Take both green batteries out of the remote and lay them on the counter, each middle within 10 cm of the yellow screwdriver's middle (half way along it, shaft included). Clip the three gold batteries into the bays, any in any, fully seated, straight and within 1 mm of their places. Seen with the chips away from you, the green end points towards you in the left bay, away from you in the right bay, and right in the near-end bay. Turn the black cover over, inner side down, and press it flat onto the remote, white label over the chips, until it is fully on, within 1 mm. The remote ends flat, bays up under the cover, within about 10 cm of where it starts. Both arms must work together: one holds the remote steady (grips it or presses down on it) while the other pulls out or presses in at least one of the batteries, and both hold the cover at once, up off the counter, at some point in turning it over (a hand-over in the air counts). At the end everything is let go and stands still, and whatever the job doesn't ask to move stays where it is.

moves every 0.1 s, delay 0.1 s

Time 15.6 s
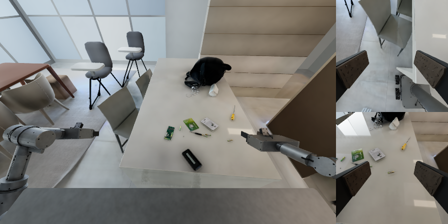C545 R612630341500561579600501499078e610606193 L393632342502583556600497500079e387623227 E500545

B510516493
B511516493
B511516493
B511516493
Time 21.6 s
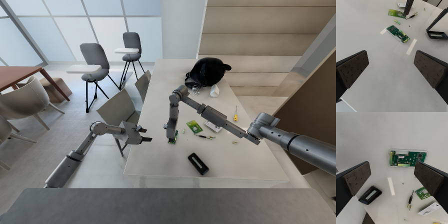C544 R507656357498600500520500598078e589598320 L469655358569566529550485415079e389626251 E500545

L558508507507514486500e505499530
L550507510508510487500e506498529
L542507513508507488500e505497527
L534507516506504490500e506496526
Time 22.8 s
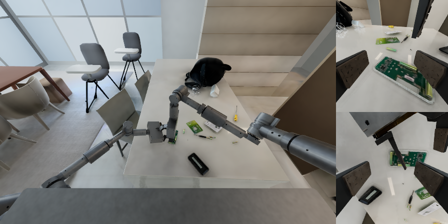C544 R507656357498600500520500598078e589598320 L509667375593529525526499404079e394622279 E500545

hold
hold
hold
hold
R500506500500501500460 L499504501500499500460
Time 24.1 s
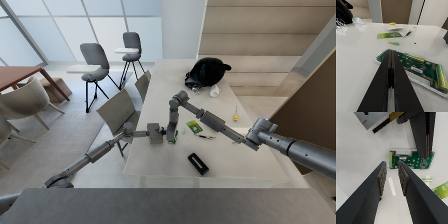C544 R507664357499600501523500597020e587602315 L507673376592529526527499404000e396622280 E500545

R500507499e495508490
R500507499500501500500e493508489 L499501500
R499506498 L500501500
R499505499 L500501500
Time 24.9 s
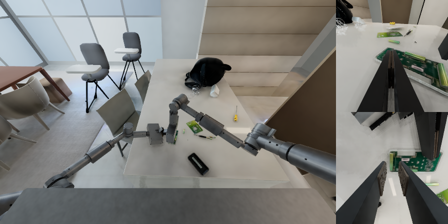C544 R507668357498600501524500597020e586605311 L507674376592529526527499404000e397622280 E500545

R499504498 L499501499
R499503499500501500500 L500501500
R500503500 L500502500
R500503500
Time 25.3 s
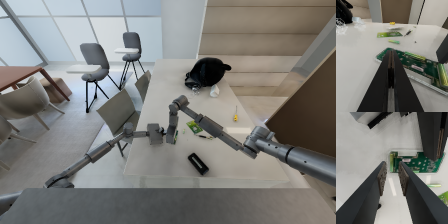C544 R507670357499600501524500597020e584606309 L507674376592529526527499404000e397622280 E500545

L499502500
Re496503494 L499503500
Re495504493 L499503499
L500503499
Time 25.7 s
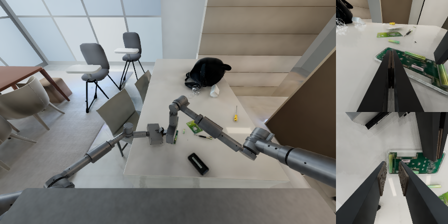C544 R507671357499600501524499597020e583607308 L507674376592528526527499404000e397622281 E500545

L500504500
L499503500
hold
hold
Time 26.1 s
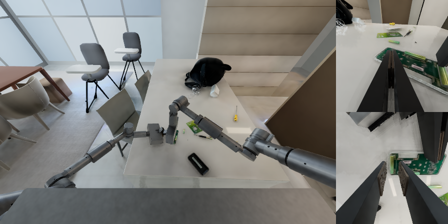C544 R507671357498600501525499597020e583607307 L507674376593528525527499404000e397622281 E500545

hold
hold
R500506499
R500511498
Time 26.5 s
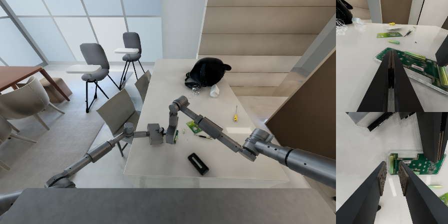C544 R507671357498600501525499597020e583607307 L507674376593528526527499404000e397622281 E500545

R501512498
R501511498
R500507499
R500506499
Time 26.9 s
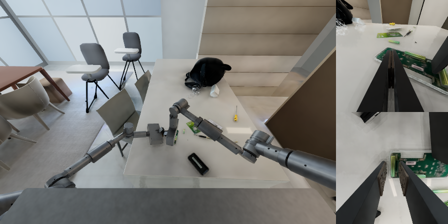C544 R507675356498600501525500597020e583609306 L507674376593528526527499404000e397622281 E500545

R501507499
R501505499499500500480e496502495
R500502500499500500480e495502496
R499501499500500500495
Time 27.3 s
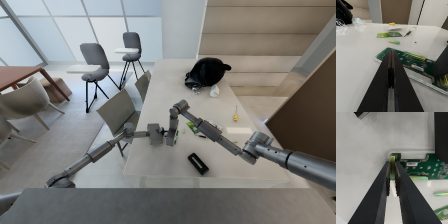C544 R507677357498600501525500597006e582609305 L507674376593528526527499404000e397622281 E500545

R500500500500500500495
R500500500500500500495
R500498500
R500495500
R499493500
R499493500
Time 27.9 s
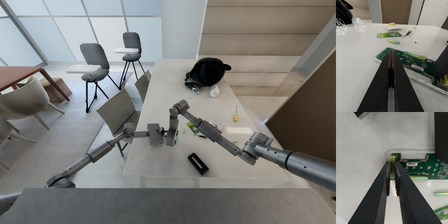C544 R507677357499600500525500597006e582609304 L507674376593528525527499404000e397622281 E500545

R500490500
R500487500
R499485501
R500489501
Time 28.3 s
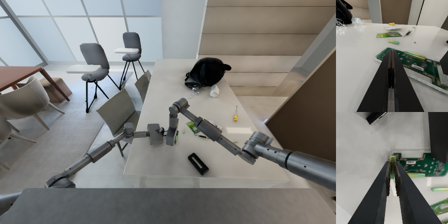C544 R507673355499600500524500597006e582609305 L507674376593528525527499404000e397622281 E500545

R500495500e495501496
Re495502496
hold
hold
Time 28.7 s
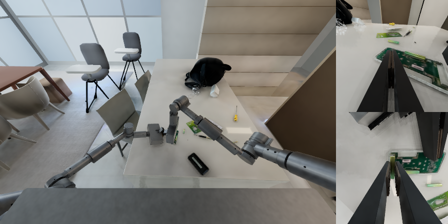C544 R507670357499600500525500597006e581609305 L507674376593528525527499404000e397622281 E500545

hold
R501500505e500499501
R506499519502503502495e502499502
R514497537504506505495e507499503
R525496555505509506495e510499505
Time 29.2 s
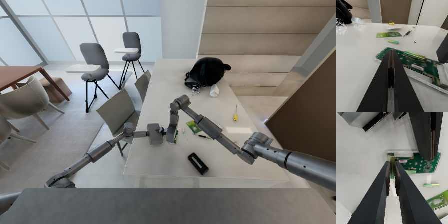C544 R507670359498600501526500597006e581609305 L507674376593528525527499404000e397622281 E500545

R539495569507513507495e513498506
R553494579509515507495e517498506
R570495584510516506495e519497507
R585495585511517505495e521496508
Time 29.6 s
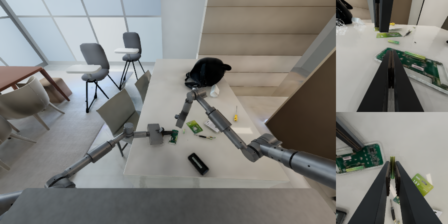C544 R526667392487598515545492589006e587607307 L507674376593528525527499404000e397622281 E500545

R600496581512517503495e523496507
R612496573512517501495e525496507
R620497561511517500495e526495507
R623497548510517499495e526495506
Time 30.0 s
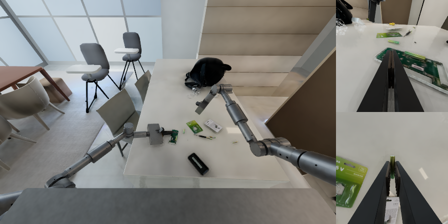C544 R569664425490593535565479573006e597606310 L507674376593528525527499404000e398622281 E500545

R619498535509516497495e525495504
R611499524508514496495e523495504
R598500514507511497495e520495503
R580500507505509497495e517496502
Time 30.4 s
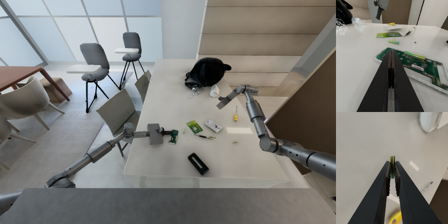C544 R617663439503588548578468554006e606603312 L507674376593528525527499404000e398622281 E500545

R559500503503507497495e513496502
R534499501502504498495e508497501
R513500500e503499500
R503500500
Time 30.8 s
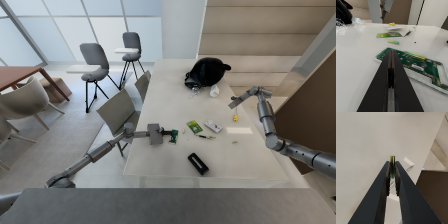C544 R640663441510585551581463545006e612602313 L507674376593528525527499404000e397622281 E500545

hold
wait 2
R500506500
R500512500
R499514500
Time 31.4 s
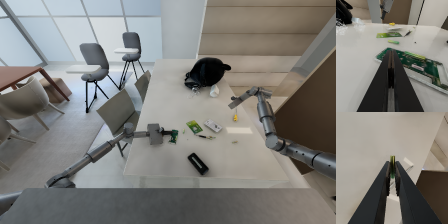C544 R640664441510585552581463545006e612602313 L507674376593528525527499404000e397622281 E500545

R500514500
R500515500
R500512500
R500510499
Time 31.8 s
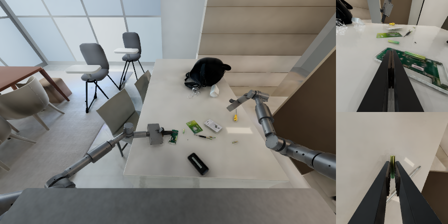C544 R639671441510585552581463546006e612602313 L507674376593528525527499404000e397622281 E500545

R500509500
R501509500
R501508500
R500504500500500500514
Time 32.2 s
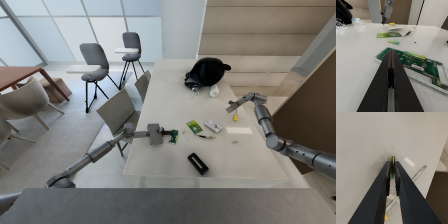C544 R639675441510585551581463546006e612602313 L507674376593528525527499404000e397622281 E500545

R500501500500500500514
R500500500500500500506
hold
hold
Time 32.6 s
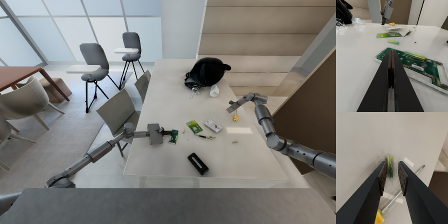C544 R640675441511585552581462545019e613602313 L507674376593528525527499404000e397622281 E500545

hold
R500494500
R500488500
R500486500
R500486500
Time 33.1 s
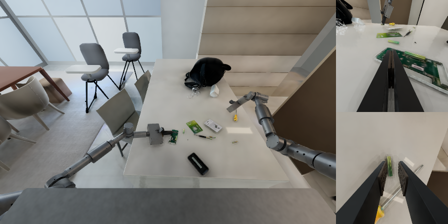C544 R640673441510585552581463546019e612602313 L507674376593528525527499404000e397622281 E500545

R500486500
R500486500
R500492500
R500498500
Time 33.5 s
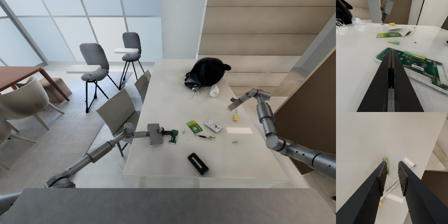C544 R640667441510585552581463545019e612602313 L507674376593528525527499404000e397622281 E500545

hold
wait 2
R497499498499499500500e501500500
R492497491497497500500e502504496
R482495480495494499500e503509490
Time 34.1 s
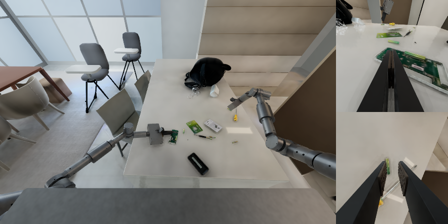C544 R638666440509586551580464547019e612603312 L507674376593528525527499404000e397622281 E500545

R470494469492490498500e504514483
R457495458489485497500e506515480
R445497446487482497500e507517477
R435500433485479498500e508518474
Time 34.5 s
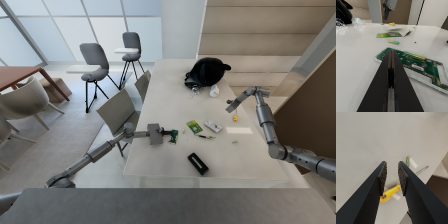C544 R627664428505591542572467561019e614607307 L507674376593528525527499404000e397622281 E500545

R430504421483477498500e508517473
R433506413483476497500e508515473
R441507411483477497500e508513474
R453506418484480497500e507510478
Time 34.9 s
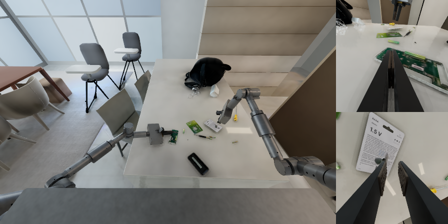C544 R595665391498599517542486589019e617615295 L507674376593528525527499404000e397622281 E500545

R467504434488484498500e505507483
R482502459493490499500e503505489
R494502484497496499500e501502495
R499501497
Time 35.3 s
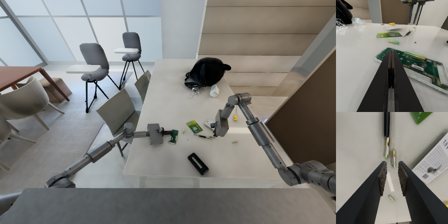C544 R583667367499600501524500597019e619618288 L507674376593528525527499404000e397622281 E500545

hold
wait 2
R500503501500500501495
R501506501500499501495
R501506501
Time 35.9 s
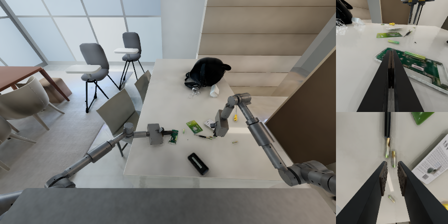C544 R582667367499600501523499597017e619618288 L507674376593528525527499404000e397622281 E500545

R501506501
R500505501500499500500
R500504501
R501504500
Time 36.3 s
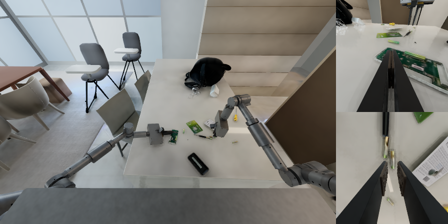C544 R583669368499600501522499598016e619618288 L507674376593528525527499404000e397622281 E500545

R501505500
R500505500500499500500
R500505501
R501505501
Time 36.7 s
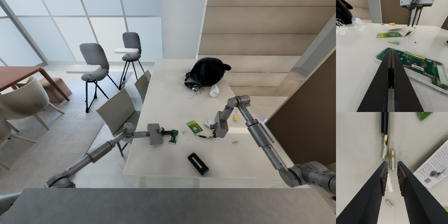C544 R583671368499600501521499598016e619618287 L507674376593528525527499404000e397622281 E500545

R501504500500499500500
R500504500
R500505501
R501504501500499500500
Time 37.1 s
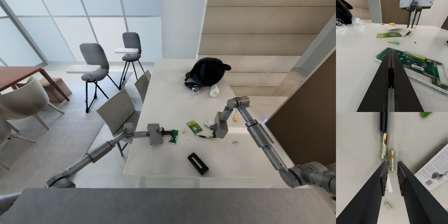C544 R583673369499600501520499598016e619618287 L507674376593528525527499404000e397622281 E500545

R501502500
hold
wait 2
R499503499500498500500
R499506499500497499500
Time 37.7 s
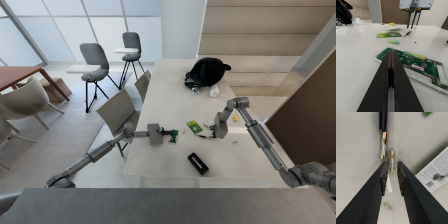C544 R583674369499600501518499598016e620618287 L507674376593528525527499404000e397622281 E500545

R500507499
R500508499
R497506500500499500495
R495503501500499500495
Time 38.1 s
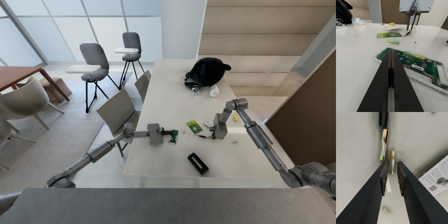C544 R583677368499600501516499599015e620618286 L507674376593528525527499404000e397622281 E500545

R497503500
R499504499
R500502500501500500488
R500501500501500500488
